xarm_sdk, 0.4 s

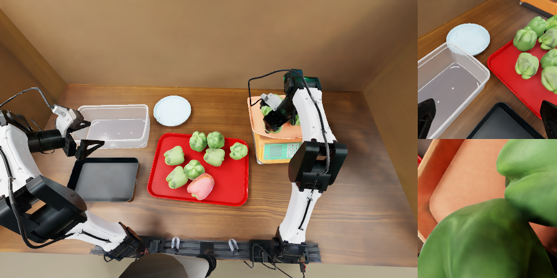R 454 -261 150, 11 9 -99, 65 -76 0, 73. L 318 375 272, 54 -60 -59, -73 -69 3, 96. Camera -4 -12 845, 48 2 -88, 3 -100 0
right.set_servo_cartesian([453.9, -260.9, 149.9, 179.9, -8.1, 40.8])
right.set_gripper_position(643)
left.set_servo_cartesian([318.0, 374.8, 271.9, 177.5, -53.9, -44.6])
left.set_gripper_position(850)

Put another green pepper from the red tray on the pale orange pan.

right.set_servo_cartesian([454.9, -256.7, 151.2, 180.4, -9.1, 40.7])
right.set_gripper_position(586)
left.set_servo_cartesian([318.1, 374.8, 272.1, 177.5, -53.9, -44.6])
